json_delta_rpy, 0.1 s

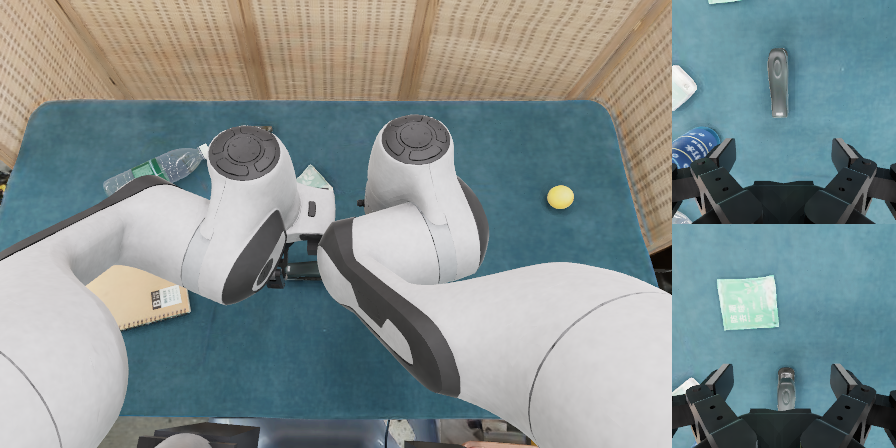R 403 -69 175, 1 -1 -100, -100 -8 -1, 85. L 372 102 186, 3 1 -100, -100 -5 -3, 85. Camera 147 -10 879, 37 4 -93, 8 -100 0

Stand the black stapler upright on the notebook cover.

{"right": {"position": {"x": -0.4, "y": -18.9, "z": 4.5}}, "left": {"position": {"x": 1.6, "y": -5.5, "z": -17.0}, "rotation": {"roll": -0.1, "pitch": -0.2, "yaw": 0.2}}}
